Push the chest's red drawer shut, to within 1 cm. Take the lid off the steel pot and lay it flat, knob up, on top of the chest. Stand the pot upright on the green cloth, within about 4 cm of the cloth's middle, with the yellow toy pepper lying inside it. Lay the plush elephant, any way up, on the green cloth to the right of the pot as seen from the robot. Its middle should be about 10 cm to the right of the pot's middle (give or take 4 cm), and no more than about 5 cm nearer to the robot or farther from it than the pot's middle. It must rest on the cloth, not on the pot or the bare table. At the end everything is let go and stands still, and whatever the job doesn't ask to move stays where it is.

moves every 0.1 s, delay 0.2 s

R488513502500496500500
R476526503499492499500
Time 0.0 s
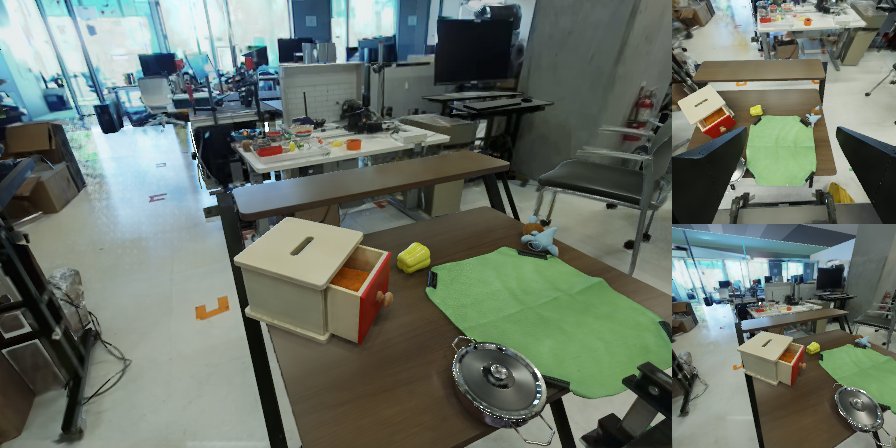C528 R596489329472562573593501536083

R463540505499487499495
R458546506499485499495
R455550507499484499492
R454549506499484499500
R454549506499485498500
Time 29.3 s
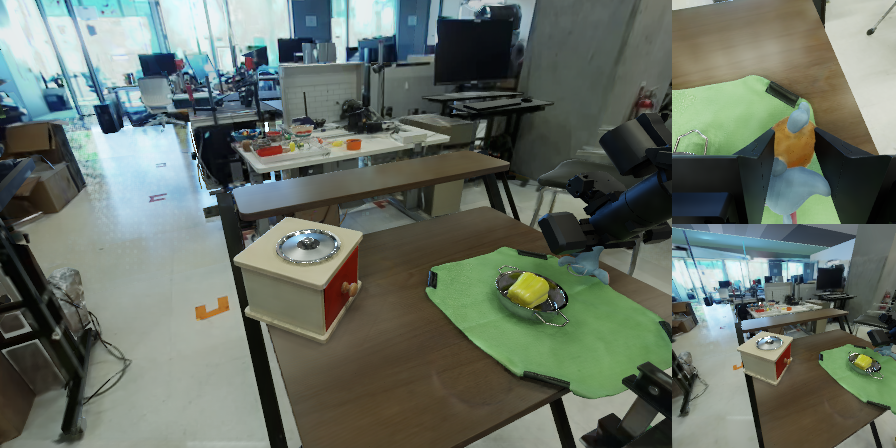C528 R603580370491580559599500515028

R500514498
R500507500
R500502500
hold
hold
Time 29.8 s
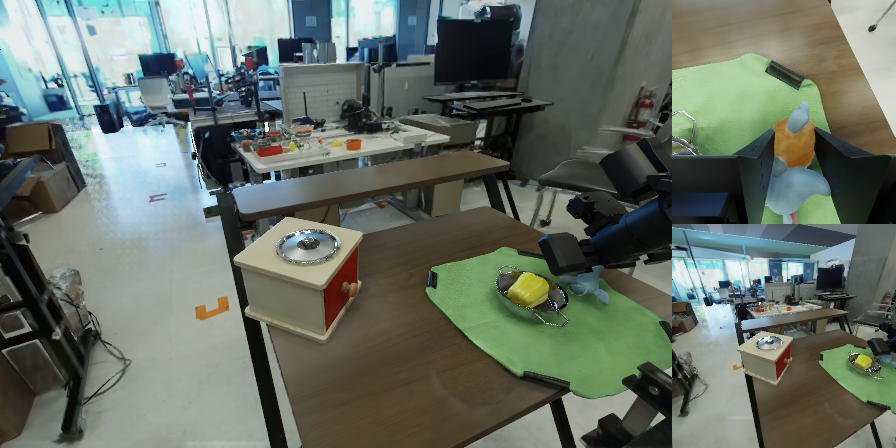C528 R603587367491580559599500515028

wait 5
R500500500500500500532
R501500501500500500532
R500500500500500500530
R499500500500500500509
hold
hold
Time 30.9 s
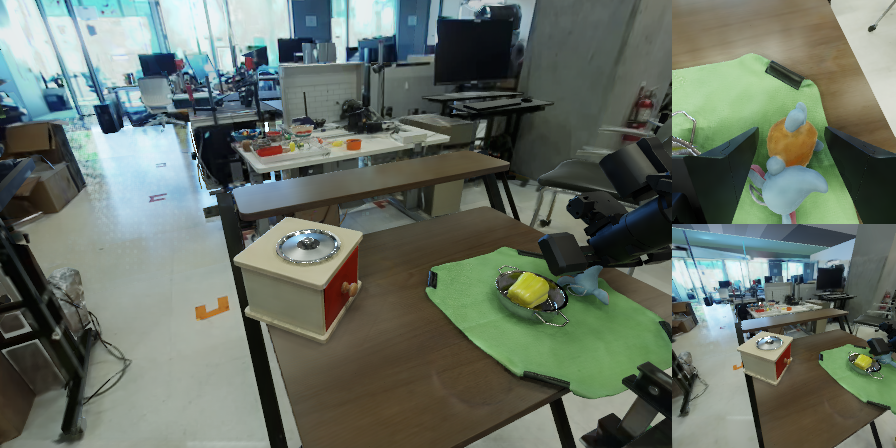C528 R603587367491580559599500515061

hold
R501484500
R500468500
R502455491500500500514
R504450483500500500514
R504459481500500500520
R503468484500500500509
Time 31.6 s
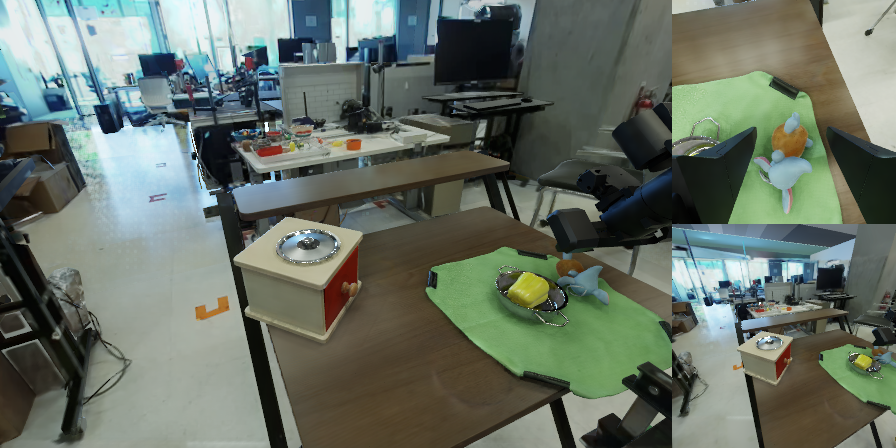C528 R603573365491580559599500515071

R502484491500500500507
R501495497
hold
hold
hold
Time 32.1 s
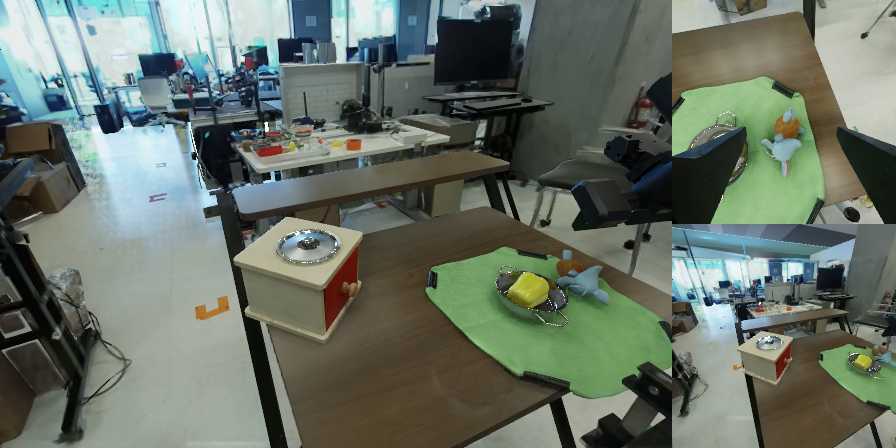C528 R605563360491580559599500515085

hold
hold
hold
hold
hold
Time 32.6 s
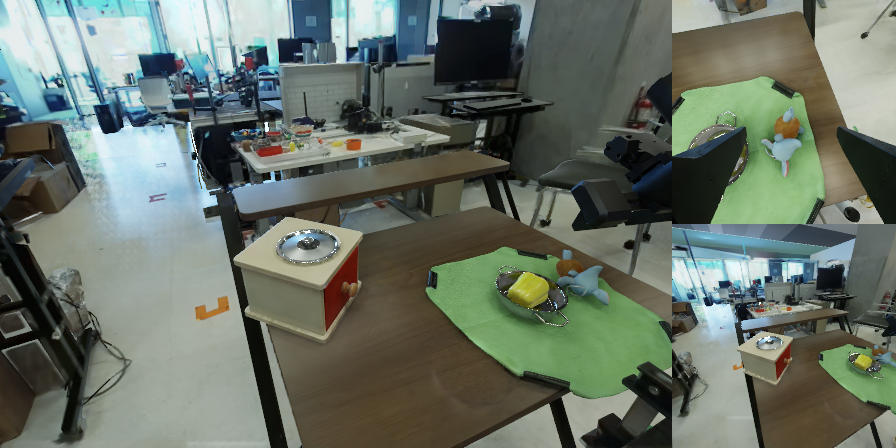C528 R605563360491580559599500515085

hold
hold
hold
hold
hold
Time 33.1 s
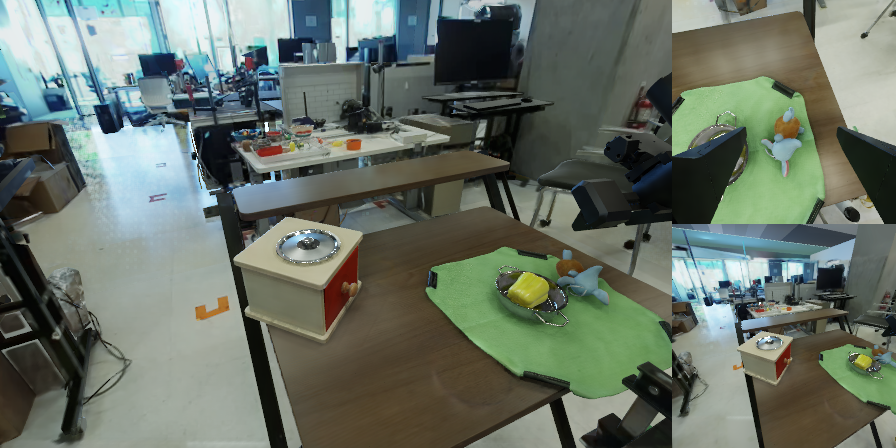C528 R605563360491580559599500515085

done
